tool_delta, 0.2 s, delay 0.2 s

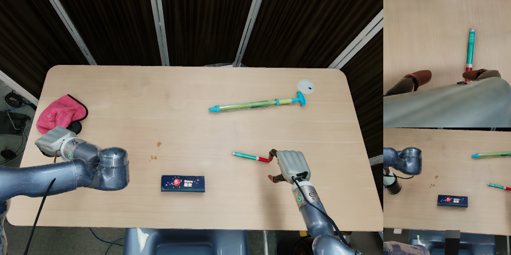R 269 766 151, -45 89 6, 12 -1 99, 46, tips -6 92 122, -15 131 143, -20 84 86, -32 86 70, -46 89 58. L -370 690 191, 0 100 -1, -83 0 56, 75, tips 3 80 132, 16 142 142, 21 81 89, 33 83 70, 50 84 62. Camera 892, 0 93 36, 100 0 0

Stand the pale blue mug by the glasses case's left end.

R500500500500500500499 L499503485499499500478t500500500
